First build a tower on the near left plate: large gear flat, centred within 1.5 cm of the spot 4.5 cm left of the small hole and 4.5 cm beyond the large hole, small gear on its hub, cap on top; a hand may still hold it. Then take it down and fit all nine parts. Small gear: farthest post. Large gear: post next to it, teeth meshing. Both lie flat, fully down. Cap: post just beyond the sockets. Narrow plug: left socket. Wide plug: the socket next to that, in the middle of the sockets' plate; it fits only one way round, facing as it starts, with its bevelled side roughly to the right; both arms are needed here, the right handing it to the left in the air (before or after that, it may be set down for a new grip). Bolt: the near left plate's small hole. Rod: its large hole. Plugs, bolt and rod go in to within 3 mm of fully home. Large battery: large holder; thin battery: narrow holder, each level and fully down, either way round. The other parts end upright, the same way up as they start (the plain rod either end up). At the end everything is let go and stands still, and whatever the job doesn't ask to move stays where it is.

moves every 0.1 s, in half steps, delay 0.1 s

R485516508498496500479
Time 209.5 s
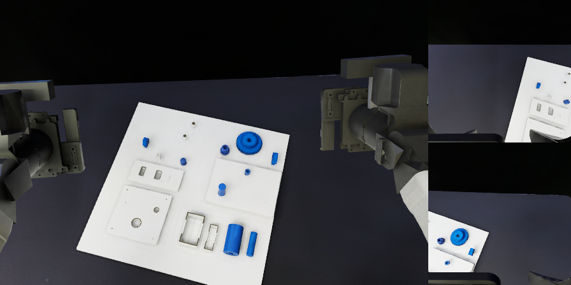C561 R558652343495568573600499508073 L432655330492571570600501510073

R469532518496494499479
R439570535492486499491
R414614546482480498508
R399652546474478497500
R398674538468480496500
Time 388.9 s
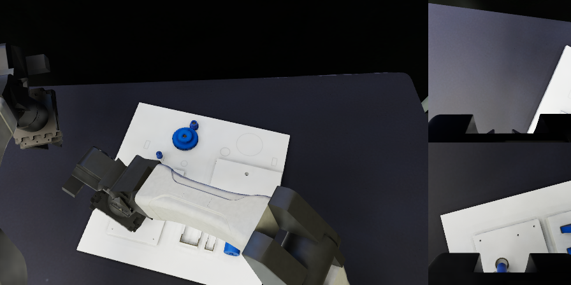C561 R459696315466592520550500587013 L419676346492591540598499522024

R498500504
hold
hold
R502508500498500498490
R504518501
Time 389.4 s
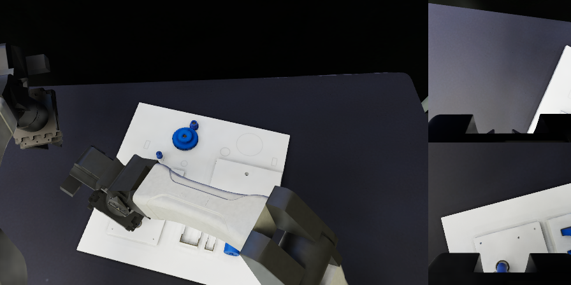C561 R458696315466592520550500587013 L419676346492591540598499522024

R504516499
R504512501
R504510501
R504510499
R504510501
R504510501
R504510499
R506510499
R506510499
R506510497
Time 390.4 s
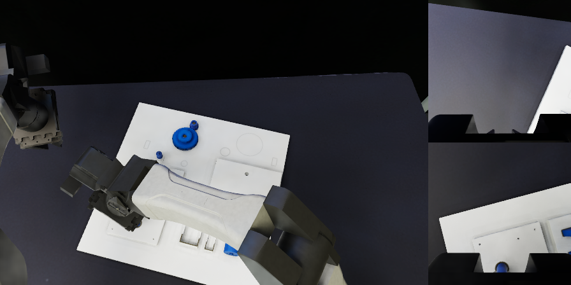C561 R458697315466592520550499587012 L419676346492591540598499522024

R506510497
R506508497
R506504497
R504500499
R504500497
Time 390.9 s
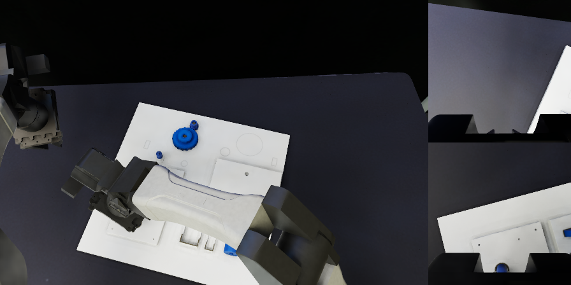C561 R458699315467592520550499587012 L419676346492591540598499522024

R504500497
R504500497
R504500499
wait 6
R500504498
R500510502
R500508502
R500508500
R500508500
R500508500
R498508500
R498506500
R498506500
R500506500
R498506500
R500504500
hold
hold
hold
R500500500500500500517
R500496500500500500517
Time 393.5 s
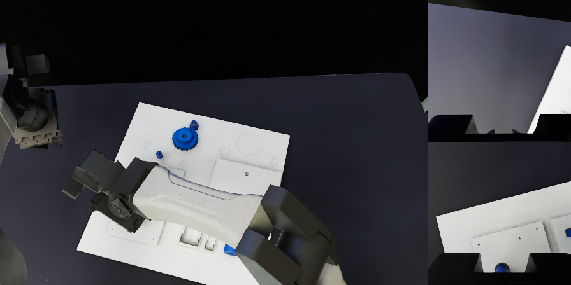C561 R459699315467592519549500587013 L419676346492591540598499522024

R491476505503500504516
R480452514509500511500
R480426518511500511500
R480404518511502511500
R479372520512504516500
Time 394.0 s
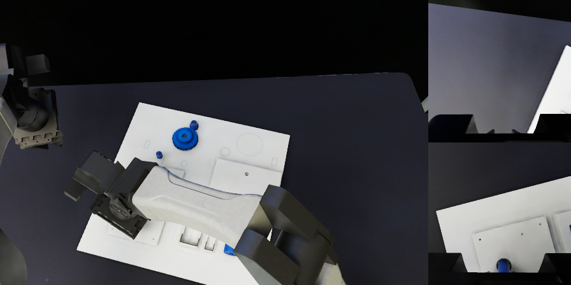C561 R460700313470594516549501587030 L419676346492591540598499522024

R477348523516508520500
R514362514518532520514
R545374508521554525514
R591408495524582521506
R618446491522600517500
